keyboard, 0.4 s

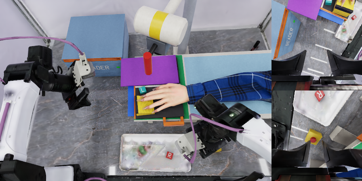R 182 745 161, -25 97 -8, -45 -4 89, 45. L -242 628 307, 59 77 24, 37 0 -93, 79. Camera 835, -9 89 44, 100 10 0

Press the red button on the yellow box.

R> d1 r1 x1
